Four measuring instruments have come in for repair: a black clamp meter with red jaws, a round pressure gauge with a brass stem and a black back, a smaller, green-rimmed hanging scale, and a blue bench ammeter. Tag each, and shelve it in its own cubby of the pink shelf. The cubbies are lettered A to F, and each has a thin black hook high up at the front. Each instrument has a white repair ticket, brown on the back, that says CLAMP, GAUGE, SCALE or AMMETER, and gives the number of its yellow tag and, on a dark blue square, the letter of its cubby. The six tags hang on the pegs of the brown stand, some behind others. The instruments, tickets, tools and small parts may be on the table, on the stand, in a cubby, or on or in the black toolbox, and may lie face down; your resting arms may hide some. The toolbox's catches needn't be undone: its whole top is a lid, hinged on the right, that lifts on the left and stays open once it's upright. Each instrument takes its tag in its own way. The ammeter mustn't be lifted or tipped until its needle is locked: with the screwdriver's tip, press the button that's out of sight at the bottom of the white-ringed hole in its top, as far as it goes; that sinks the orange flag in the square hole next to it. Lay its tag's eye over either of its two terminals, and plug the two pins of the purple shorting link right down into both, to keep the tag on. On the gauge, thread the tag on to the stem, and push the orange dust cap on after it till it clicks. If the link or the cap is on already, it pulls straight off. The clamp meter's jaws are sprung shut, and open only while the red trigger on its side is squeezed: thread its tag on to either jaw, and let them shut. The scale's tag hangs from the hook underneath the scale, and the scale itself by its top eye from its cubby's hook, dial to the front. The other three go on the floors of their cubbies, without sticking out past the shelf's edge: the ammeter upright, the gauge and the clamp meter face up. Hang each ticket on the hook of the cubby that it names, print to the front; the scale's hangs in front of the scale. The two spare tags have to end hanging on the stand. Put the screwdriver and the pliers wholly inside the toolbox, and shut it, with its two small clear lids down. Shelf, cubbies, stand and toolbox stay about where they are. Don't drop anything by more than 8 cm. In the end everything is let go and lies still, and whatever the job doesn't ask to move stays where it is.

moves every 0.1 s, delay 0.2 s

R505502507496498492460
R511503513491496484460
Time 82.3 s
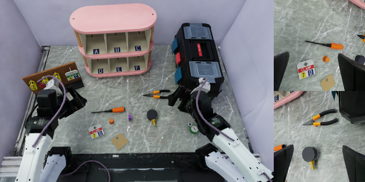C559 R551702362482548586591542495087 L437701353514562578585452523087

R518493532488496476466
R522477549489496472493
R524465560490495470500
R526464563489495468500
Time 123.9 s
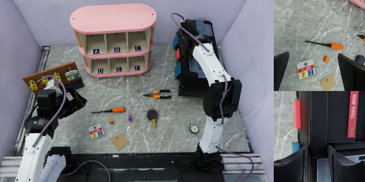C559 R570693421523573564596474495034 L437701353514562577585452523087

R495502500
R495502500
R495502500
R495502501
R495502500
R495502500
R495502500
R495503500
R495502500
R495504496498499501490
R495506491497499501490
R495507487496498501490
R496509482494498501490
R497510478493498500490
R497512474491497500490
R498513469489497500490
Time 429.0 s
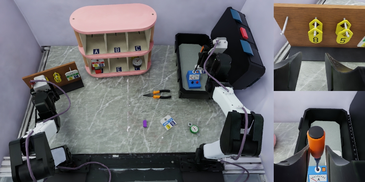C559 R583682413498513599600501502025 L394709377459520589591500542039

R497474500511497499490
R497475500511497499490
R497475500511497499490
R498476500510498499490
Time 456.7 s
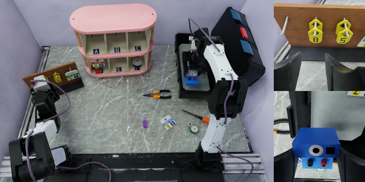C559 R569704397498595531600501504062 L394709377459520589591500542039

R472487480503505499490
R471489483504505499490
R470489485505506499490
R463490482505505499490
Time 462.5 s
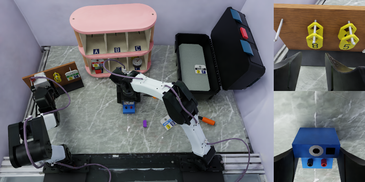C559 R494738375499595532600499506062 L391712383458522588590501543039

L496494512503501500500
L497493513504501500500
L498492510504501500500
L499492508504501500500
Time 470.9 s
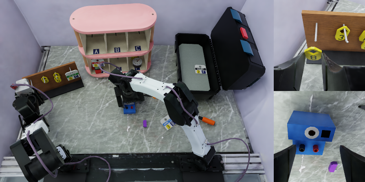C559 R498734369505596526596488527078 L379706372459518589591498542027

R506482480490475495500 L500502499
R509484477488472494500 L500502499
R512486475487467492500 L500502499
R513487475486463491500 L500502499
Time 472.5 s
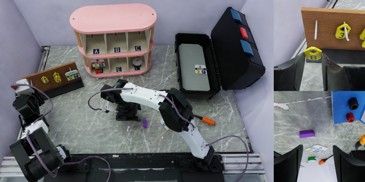C559 R508732348524597505501495600052 L379707372459520589591497542027

R509491492495495498500
R507489494495497499500
R507489493496498499500
R507489493496498499500
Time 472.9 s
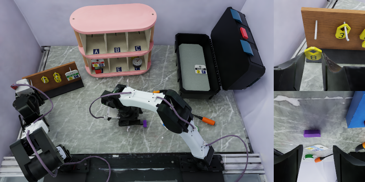C559 R509733347526596504497497600052 L379707372459520589591497542027

R506490494496498499500
R504491494497499500500
R503496496
R501499497
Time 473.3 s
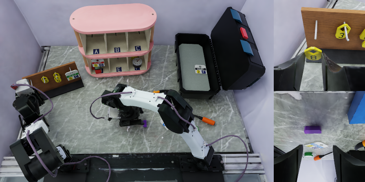C559 R510731346527596503495498600052 L379707372459520589591497542027

R501502498
R500502499
R500502500
R499501501
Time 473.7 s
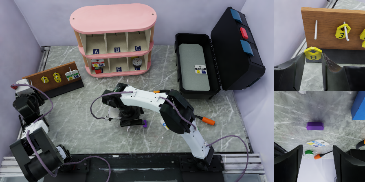C559 R511730345528596501495500600052 L379707372459520589591497542027

R499501501
R499501501
R499501501
R499501501
R499501501
R499501501
R499501501
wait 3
L499499503501501501490
L498498506
L497497508
L497498508
L496497510
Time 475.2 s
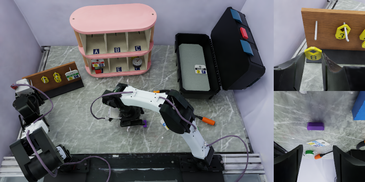C559 R511730345528596501495500600052 L379708372459520589591497542027

L496497511501500502490
L495498512
L496497510
L495496507
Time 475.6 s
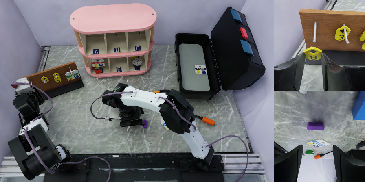C559 R511730345528596501495500600052 L379708374460520590591497541027

L496495505
L496496504
L496497504
L496497503
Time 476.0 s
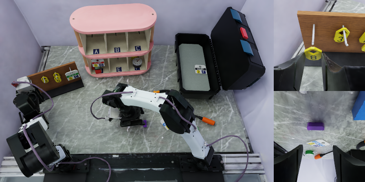C559 R511730345528596501495500600052 L379708375460520590591498541027

L497498503
L498498501
hold
hold
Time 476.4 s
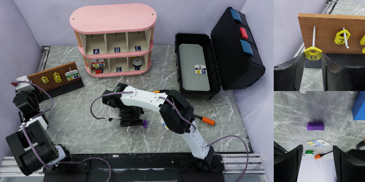C559 R511730345528596501495500600052 L378707376460519590591498542027

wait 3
L499500502
L498499504
L497499507500501501490
L496499509
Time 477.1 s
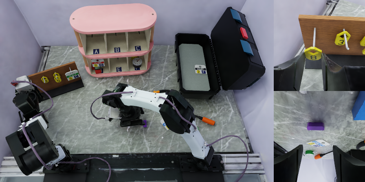C559 R511730345528596501495500600052 L378707376459518590591498542027

L496500511501501501490
L496499511
L496498510
L497499507
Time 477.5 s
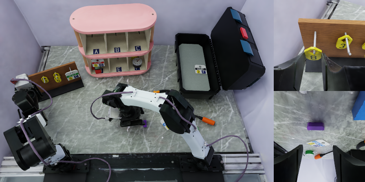C559 R511730345528596501495500600052 L376708379460519590591498541027

L499502504
L500506503499500500490
L500508502
L501507501
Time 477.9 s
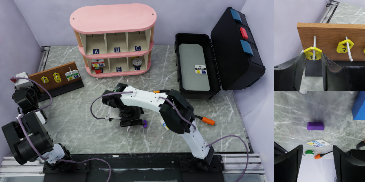C559 R511730345528596501495500600052 L375708381460518590591499541027

L500504500
hold
hold
hold
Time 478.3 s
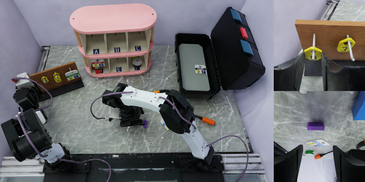C559 R511730345528596501495500600052 L375710382460519590591499541027

L501502499
L501502499
L501502499
L501502499
L501502499
L501502499
L501502499
L501502499
L501502499
L501502499
L501502499
L501502499
L501502499
L500502499
L500502499
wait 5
R498505501500500501500
R496510501501500502500
R497513500
R498516499501501502500
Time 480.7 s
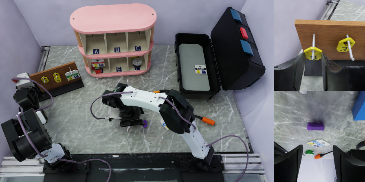C559 R511730345527596501495500600052 L376710381460519590591499541027

R502517497
R504518496
R504518496
R504519496
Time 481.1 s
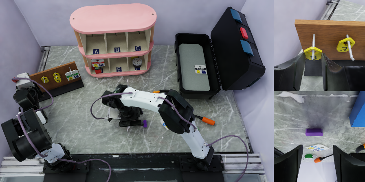C559 R510734346525597502496499600052 L376710381460519590591499541027

R505518496
R505517496
R505515497499501500500
R506514496
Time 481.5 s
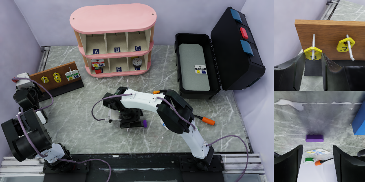C559 R510737345525597502496499600052 L376710381460519590591499541027

R508513496498500498500
R509512495498500498500
R507510496
R506508496
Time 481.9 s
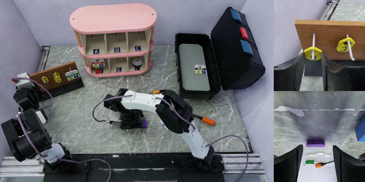C559 R511740345525597502496499600052 L376710381460519590591499541027

R505506496
R505506496
R506505496
R506505496
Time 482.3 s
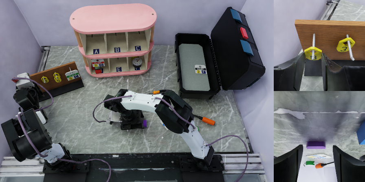C559 R511740345525597502496499600052 L376710381460519590591499541027

R505504497
R503502499
hold
hold
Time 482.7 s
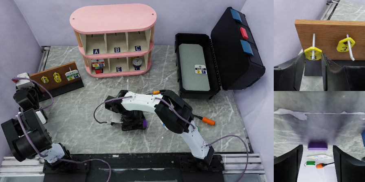C559 R512742344526596501496500600052 L376710381460519590591499541027

hold
hold
R500500500500499500460
R500500500500499500460
R500500499500500500460
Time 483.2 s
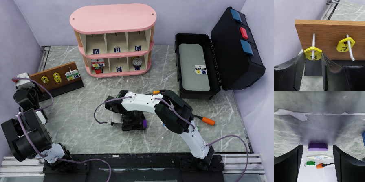C559 R512742344526596501496500600041 L376710381460519590591499541027

R500500500500500500465
R500500500500500500465
R500500500500500500465
hold
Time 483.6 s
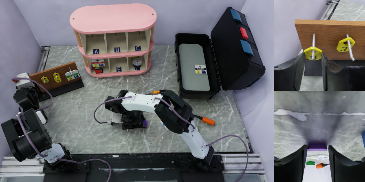C559 R512742344526596501496500600036 L376710381460519590591499541027

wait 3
R495489503502503502490 L500500500500500500514
R490478506505506505490 L500500500500500500513
R495469511512512511490 L500500500500500500513
R499460516519518518490
R507457520524523525490
R512459526529527529490
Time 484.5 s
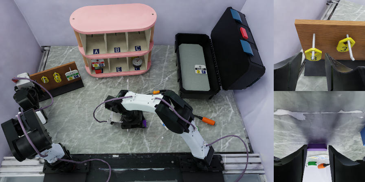C559 R512740343523597503502496600036 L376710381460519590591499541039

R511466531531529530490 L506502488499500499500
R508473534532530530490 L512504476498500498500
R506475535533530531490 L513495465502497501500
R506473536534531532490 L508480460508494505500
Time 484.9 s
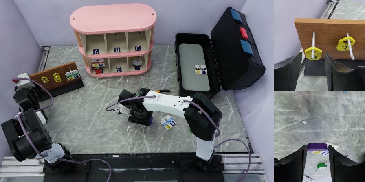C559 R520730346502598522529478593036 L377712379460521589591499541039

R506469536534532533490 L512480469512494507500
R504465537535532534490 L518488478513495508500
R505464537534532535490 L523493506513497507500
R507464536534532535490 L523491529514498506500
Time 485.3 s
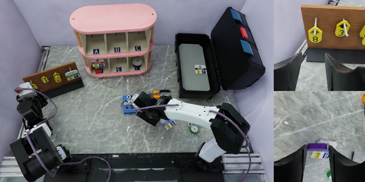C559 R527727351487586550561467572036 L384710368456512589590501544039

R509462536534533535490 L518490543512499504500
R510460535534533536490 L513491543510500503500
R512459535534534536490 L502474531513498503500
R514457533535534536490 L495468519514497503500
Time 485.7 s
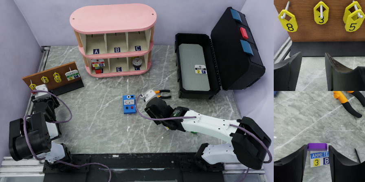C559 R531724355483569570581470550036 L393719377462514591592503538039

R512458531533530535490 L493473508511496501500
R510458528532526534490 L495480505508497500500
R513461526526521527490 L496485505506498500500
R518463524521519521490 L496486505506498500500
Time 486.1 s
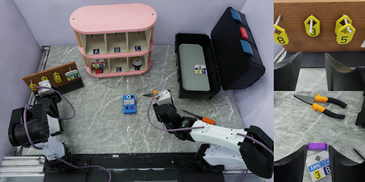C559 R537721360489544589597484520036 L393714381460507591592503540039

R514465521516515516490 L497486505505499500500
R510470516513511513490 L499491503504499499500
R504476511510508509490 L500496501
R503480508508506508490
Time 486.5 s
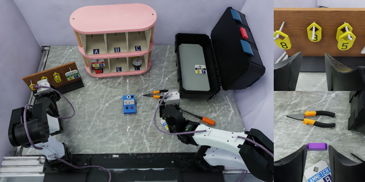C559 R540716364493534594599492510036 L392711382458503591591501542039

R503481508507506507490
R503482508507506507490
R502484507506505506490
R502488505504504504490
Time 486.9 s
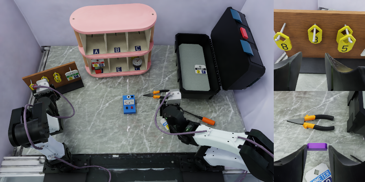C559 R541715364494531595600494508036 L392711382458503591591500542039

R500493503502502503490
R500496502
R499498501
R498499500
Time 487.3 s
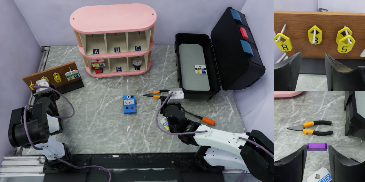C559 R541712366497528596600498504036 L392710382458502591591500542039

R497499500
R497499500
R497499500
R497499500
R497499500
R498499500
hold
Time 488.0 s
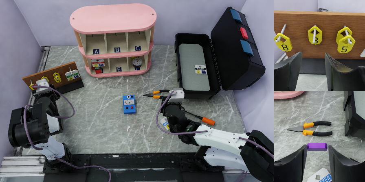C559 R541711366497527596600499503036 L392710382458502591591500542039

R499502499
R499502499
R499502499
R499502499
hold
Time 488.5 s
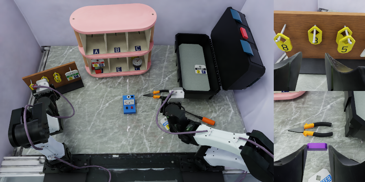C559 R541711366497527596600499503036 L392710382458502591591500542039

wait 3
L497501508
L494501515
L493501517
L492502520
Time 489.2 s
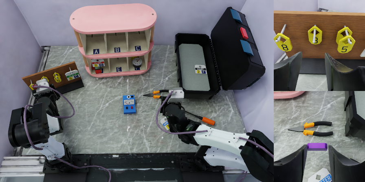C559 R541712366497528596600498504036 L391710382458502591591500542039

L493504517500500499500
L493503516
L493503514
L494500513
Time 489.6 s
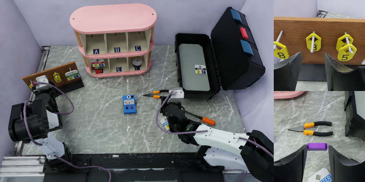C559 R541712366497528596600498504036 L390711387458502591591500542039

L493499513
L493500513
L493501512
L494503509
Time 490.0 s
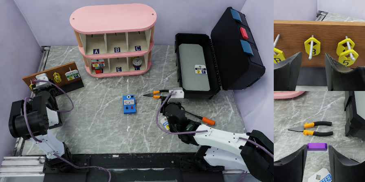C559 R541712366497528596600498504036 L389710390458501591591500542039

L495503507
L496504505
L496503505
L496504504
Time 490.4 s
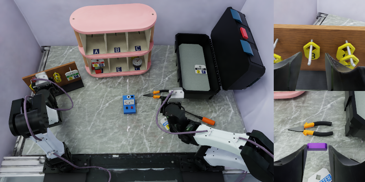C559 R541712366497528596600498504036 L389710391458501591591500542039

L496504504
L497504504
L498503502
L500502502
hold
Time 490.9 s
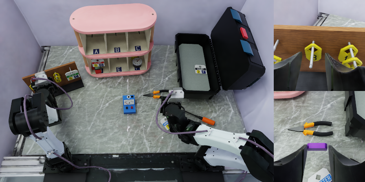C559 R541712366497528596600498504036 L387711392457501590590500543039

hold
hold
hold
hold
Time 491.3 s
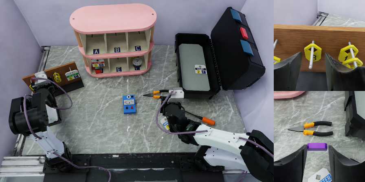C559 R541712366497528596600498504036 L387711392458502591591499542039

L500499500500500500460
L500499500500500500460
L500499500500500500473
L500499499500500500473
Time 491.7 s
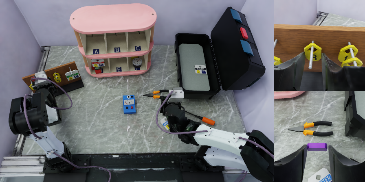C559 R541712366497528596600498504036 L387711392458502591591499542027

L500499499500500500473
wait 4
L501496499
L501493499
L501492499
L502491497
L502492495
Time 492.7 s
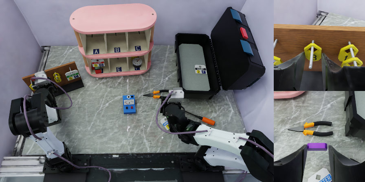C559 R541712366497528596600498504036 L388710392458503591591499542027

L503493494
L504496492
L505499490
L505502489
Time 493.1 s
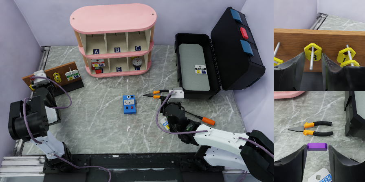C559 R541712366497528596600498504036 L388708391458501591591499542027

L506502488
L506501488
L506501489
L506502489
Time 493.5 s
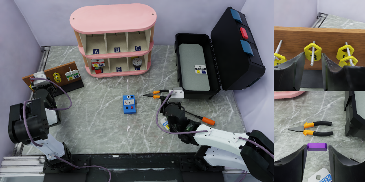C559 R541712366497528596600498504036 L389708389458502591591499542027

L506502489
L507503489
L506500489
L506498489
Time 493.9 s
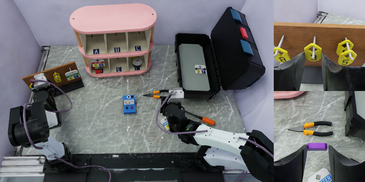C559 R541712366497528596600498504036 L389708386458503591591499542027

L505497489
L506499488
L506500488
L506500489
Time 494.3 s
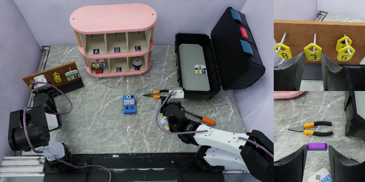C559 R541712366497528596600498504036 L391707384458503591591499542027

L506501489
L506503489
L506504489
L505504491
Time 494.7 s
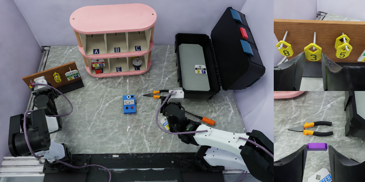C559 R541712366497528596600498504036 L392706382459501591591499541027

L504504494
L502504495
L502504496
L502504496
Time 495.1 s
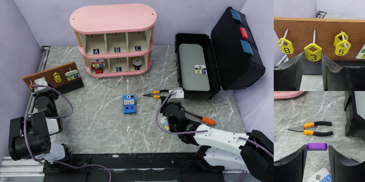C559 R541712366497528596600498504036 L392706381459501591591499541027

L502504496
L501503496
L500501497
L499498498
L500497500
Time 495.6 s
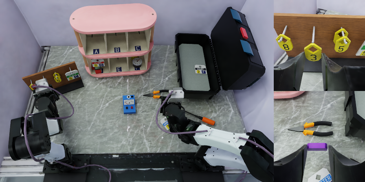C559 R541712366497528596600498504036 L393708380458503591591499542027

L500497500
L500498500
L500498501
L500498501
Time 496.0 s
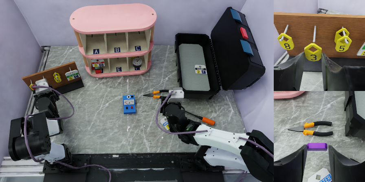C559 R541712366497528596600498504036 L393708379458503591591499542027

L500498501
hold
hold
hold
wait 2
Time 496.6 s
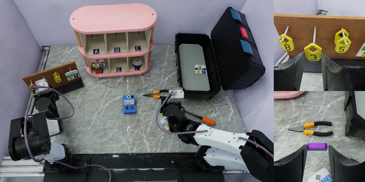C559 R541712366497528596600498504036 L393707380458502591591499542027

hold
L503508487495498499490
L507514474491495498490
L529513472481499495490
L547511476472502492490
L562518482461507491490
